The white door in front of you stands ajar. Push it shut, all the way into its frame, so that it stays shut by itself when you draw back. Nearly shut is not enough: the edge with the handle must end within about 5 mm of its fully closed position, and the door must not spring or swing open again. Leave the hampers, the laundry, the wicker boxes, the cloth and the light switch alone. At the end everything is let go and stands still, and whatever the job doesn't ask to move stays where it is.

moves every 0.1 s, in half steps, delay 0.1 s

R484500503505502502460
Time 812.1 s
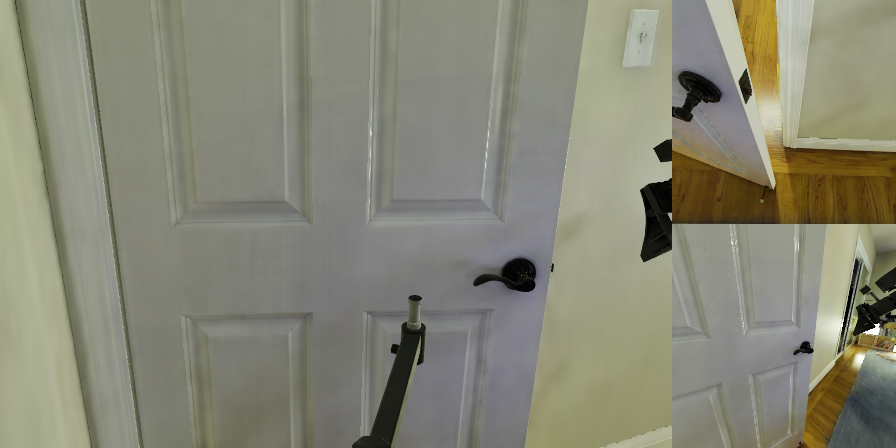C519 R632585463468566569591499543073

R467500505510504502460
R444506506517506504460
R433520506519512505463
R445534504514516503484
R451542508513520501500
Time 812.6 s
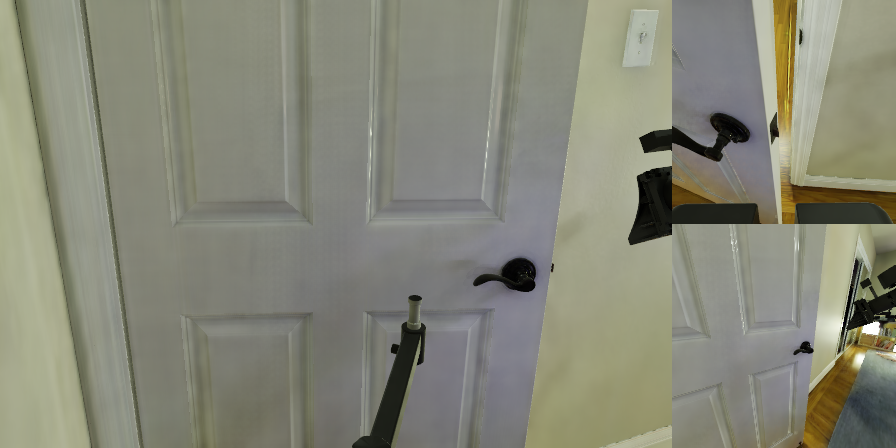C519 R619581466463551577590498544000

R449542517515522500500
R445548519514520498500
R447558524514522496500
R448556531516522497500
R452554531516522496500
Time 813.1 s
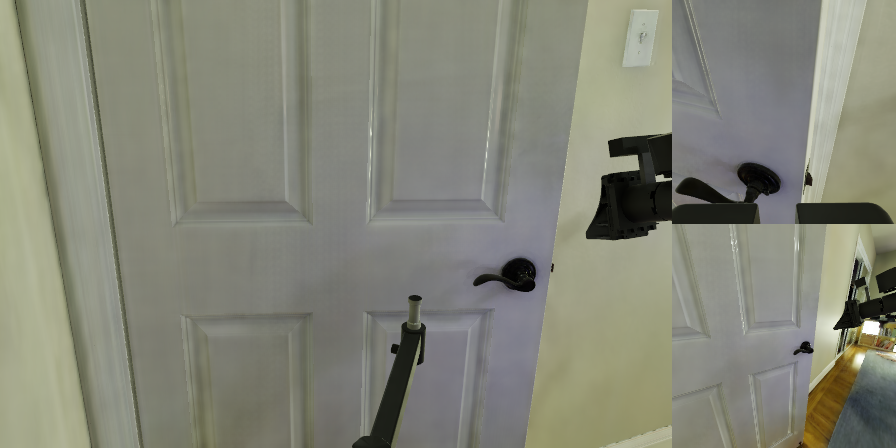C519 R602579471465532588593498538000

R458556539517520495500
R463556550519520494500
R469558550518518490500
R481564558519518488500
R490554569524518490500
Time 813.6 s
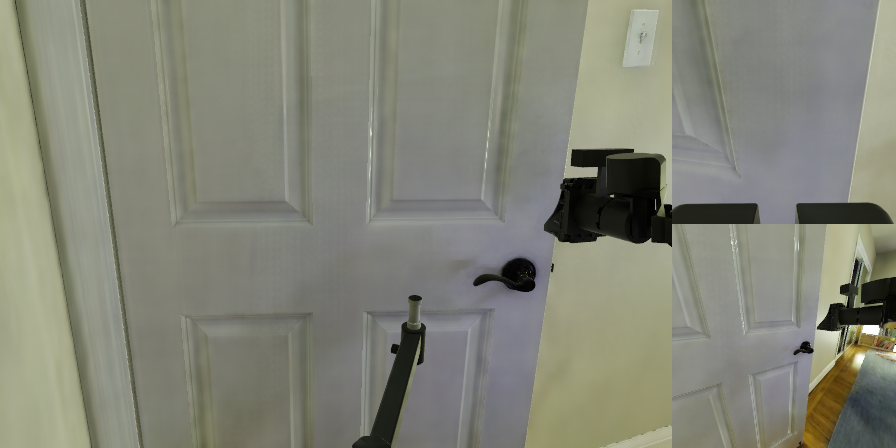C519 R589579482472510595596501528000

R503554553513514486500
R512558549513514484500
R517542556520516490500
R515540567520516491500
R514556574514516487500
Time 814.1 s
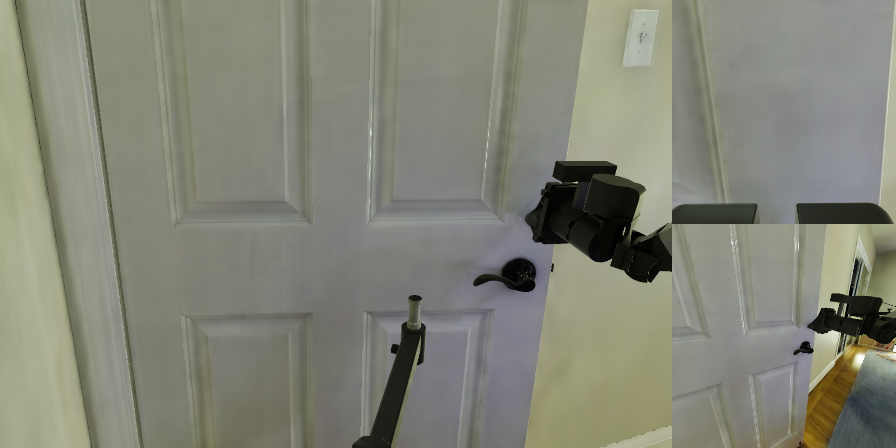C519 R586579493479488597598502522000

R506550586512514486500
R507550599508512488500
R509546572503508486500
R503538568502504488500
R490524574503502492500
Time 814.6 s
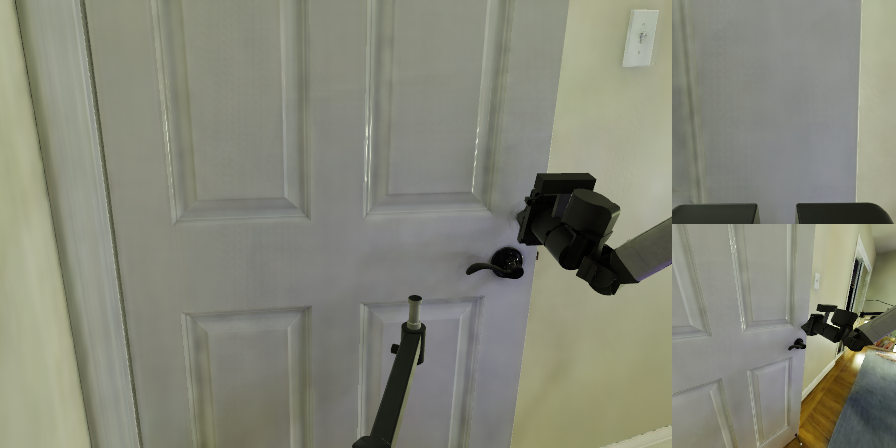C519 R587583508487479597599499513000

R485516558504500494500
R487526562501498493500
R484532570499498492500
R480534582496498491500
R483536583494498492500
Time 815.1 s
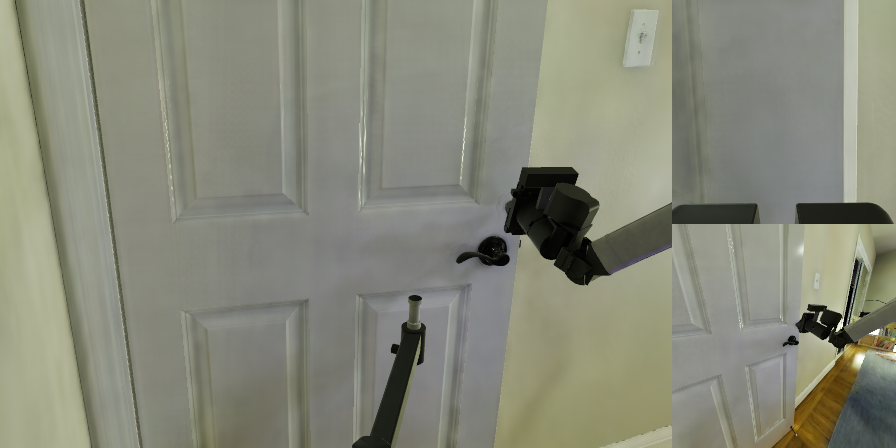C519 R585581521488475596599500512000

R481534578495498493500
R478532572498496494500
R478534566496496495500
R477536564496494495500
R479536559496496495500
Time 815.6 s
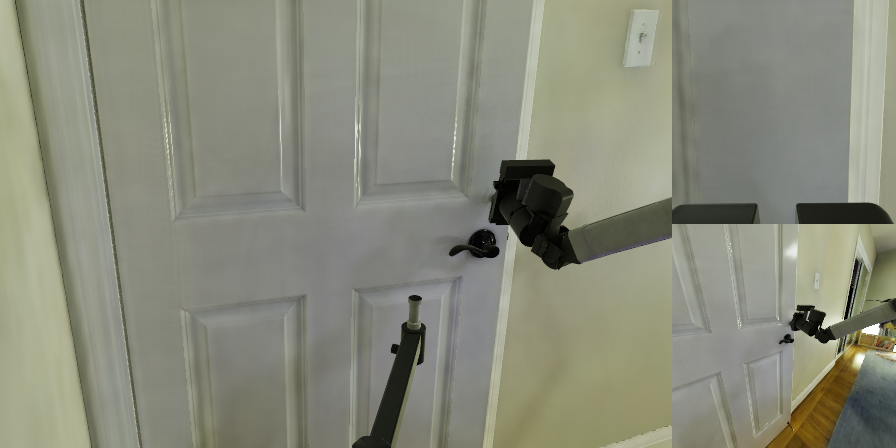C519 R581581536489476596599498511000

R482538555497496497500
R484540550497496497500
R485542547494496496500
R491544534494498496500
R491544530495498498500
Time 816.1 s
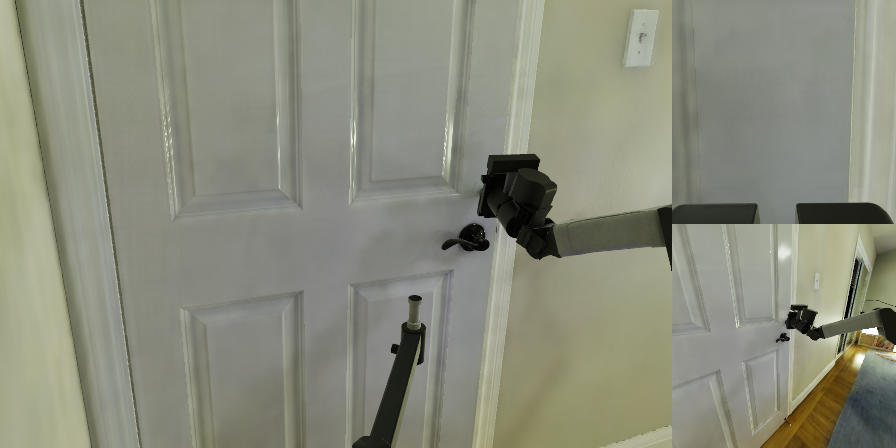C519 R578580545488475596599497512000

R493546529494498496500
R492548527494498496500
R494548526494498496500
R495548528494498496500
R497548523494498496500
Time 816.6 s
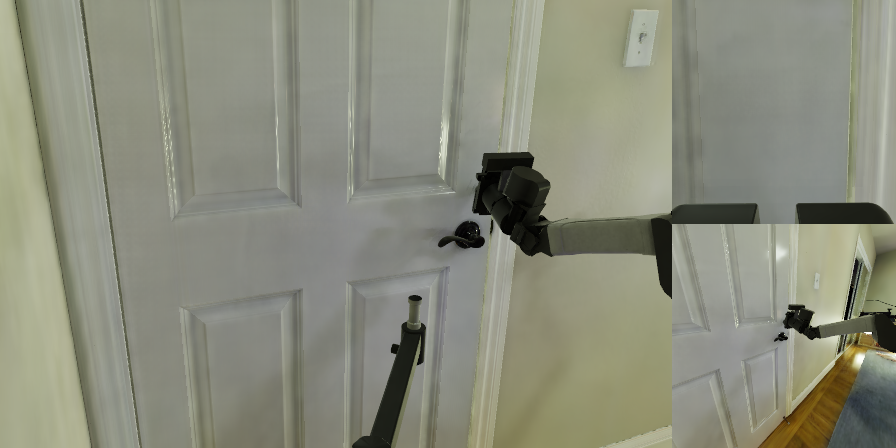C519 R576580548488475596599497512000

R497548523494498496500
R496548526492498497500
R497548523492498497500
R499548518495498498500
R500548515494498496500
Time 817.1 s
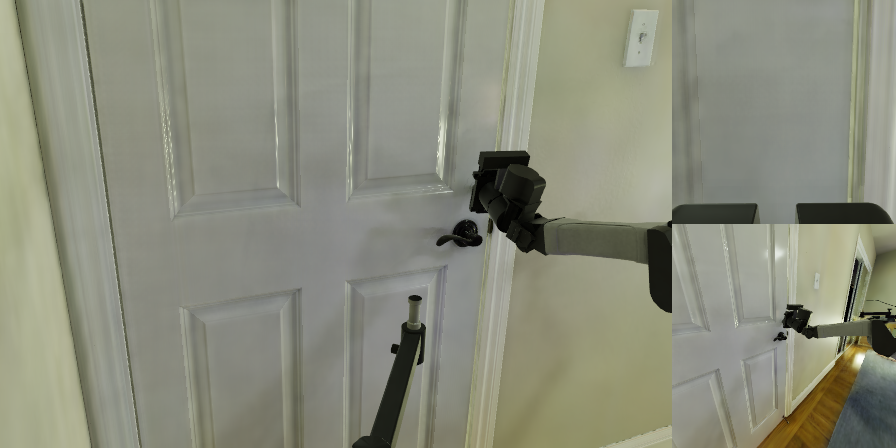C519 R575580550488475596599497512000

R501548513494498496500
R501548513494498496500
R501550513494498496500
R500548511494498496500
R500546511494498496500
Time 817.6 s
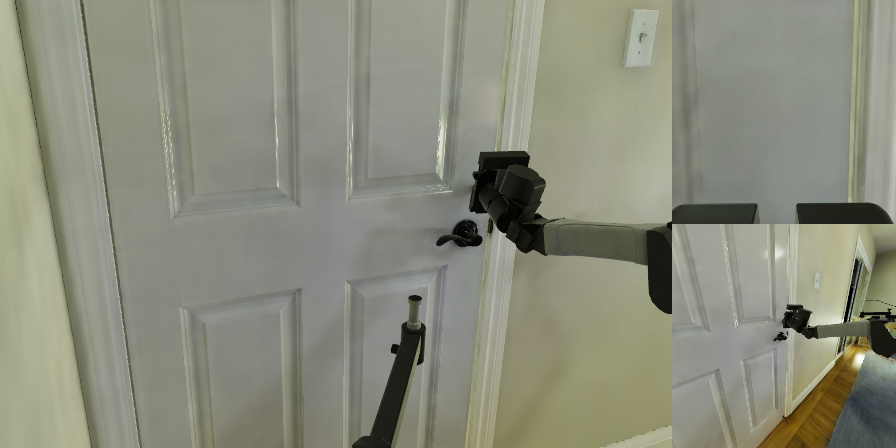C519 R575580551488475596599498512000

R504546500494498496500
R511546489494498496500
R518546466491498495540
R527504441495498498540
R533446419503498503540
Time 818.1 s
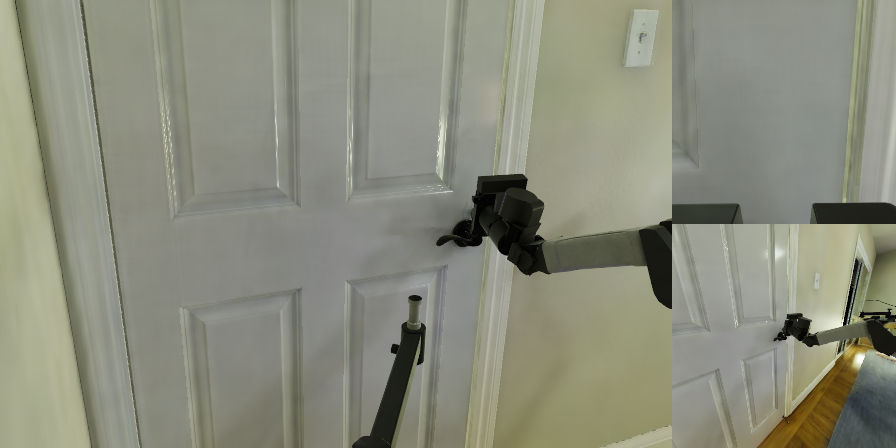C519 R577596549486481597599494513019

R533410408510500509540
R528414423510500509527
R522444423504500505516
R518476423
R519488427
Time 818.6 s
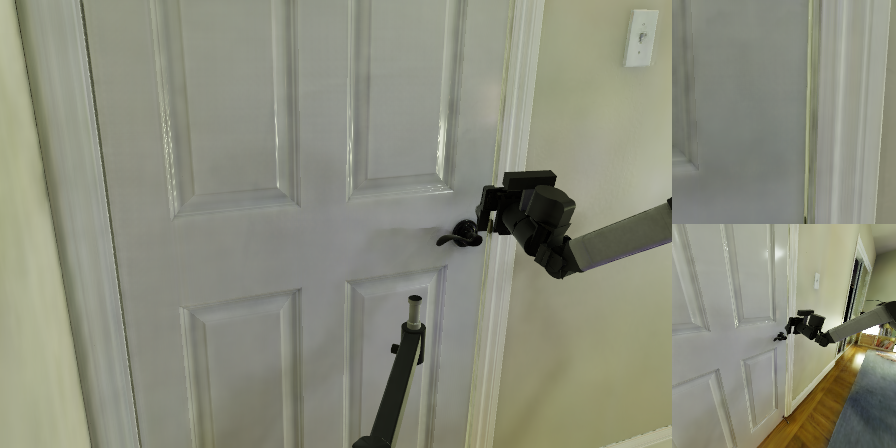C519 R584588535486477596599496514075

R514482444
R515470453
R518464455
R518464455
R514466457
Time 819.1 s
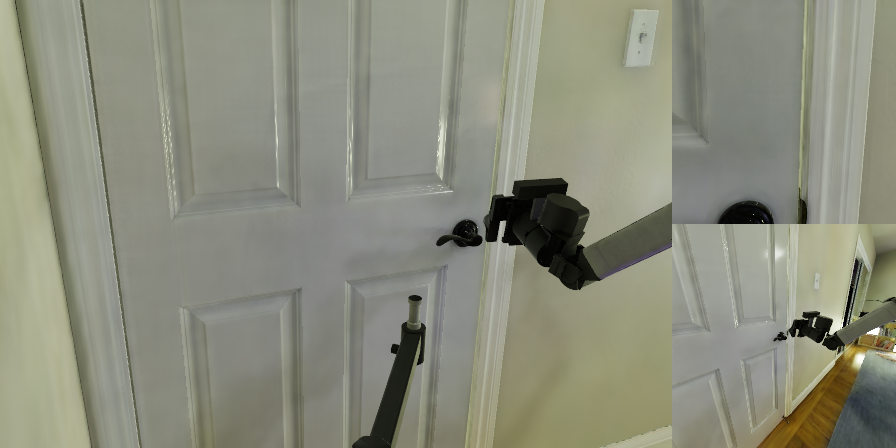C519 R586590528485479597599495514075

R512470460
R510472468
R511472469
R512472467
R513470464
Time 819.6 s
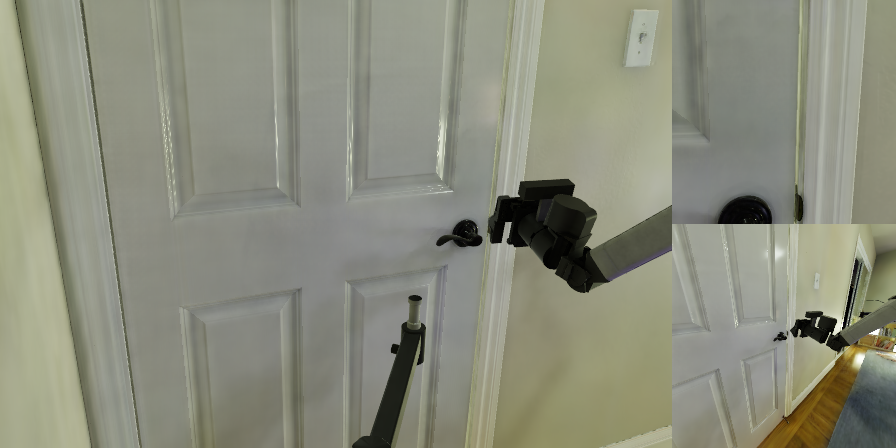C519 R587590524485479597599496514075

R509470466
R508470473
R508472477
R509474479
R509474479
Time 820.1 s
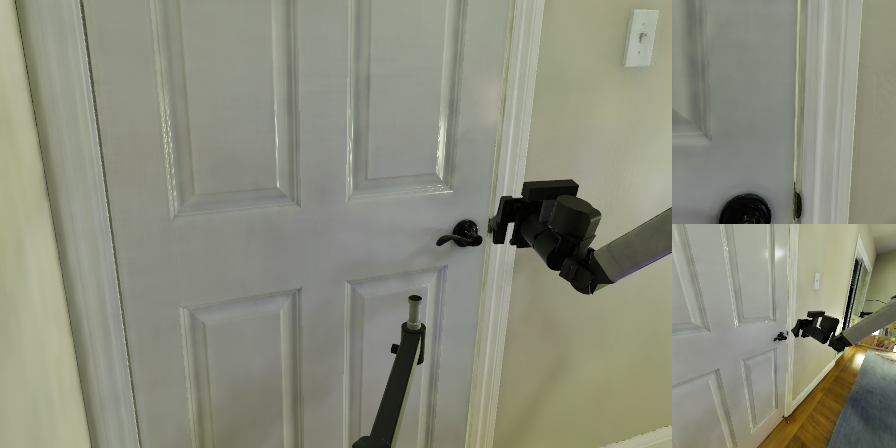C519 R588589522485479597599496515075

R507472480
R504472483
R502482490
R503498497
R503508501
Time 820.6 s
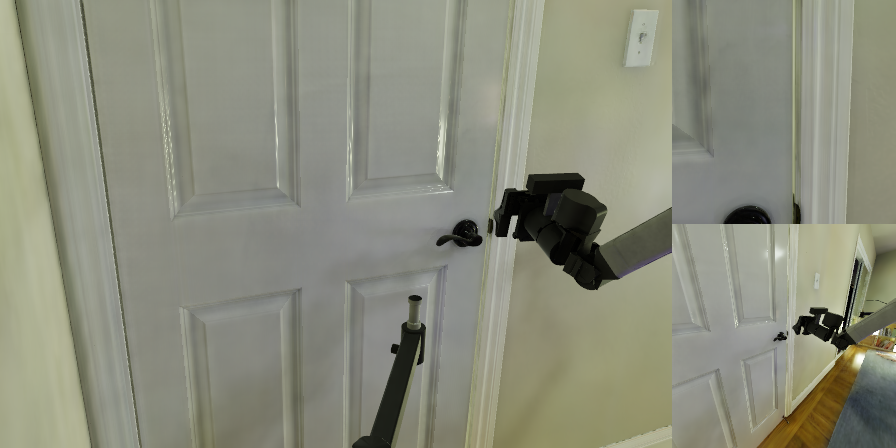C519 R588584520486477596599498513075

R503510501
R501506502
R500506500
R501504502
R501504502
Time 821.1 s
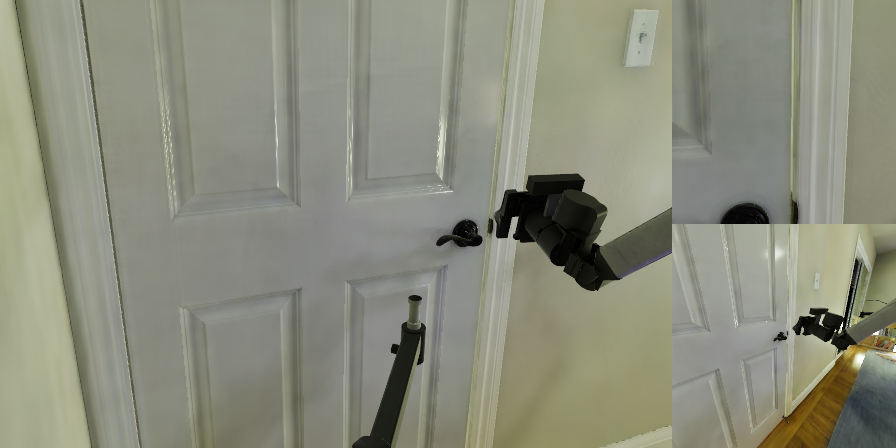C519 R589585520487477596599497513075

hold
hold
hold
hold
hold
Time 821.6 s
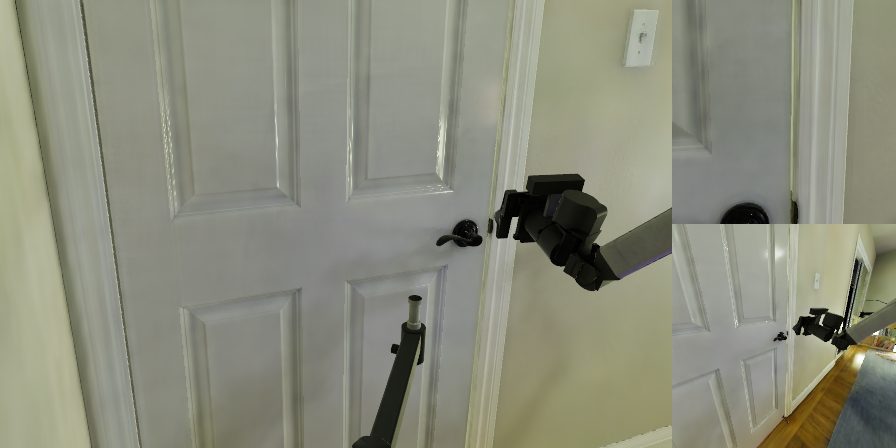C519 R589585520487477596599497513075

hold
hold
hold
hold
hold
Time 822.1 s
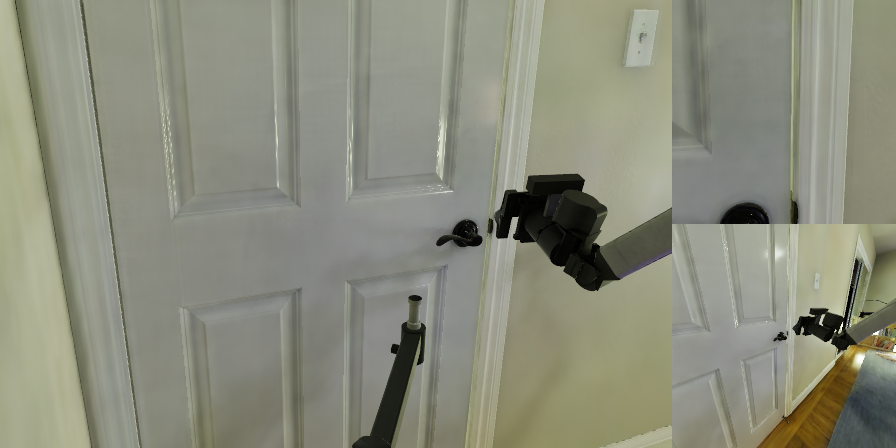C519 R589585520487477596599497513075

hold
hold
hold
hold
hold
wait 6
done
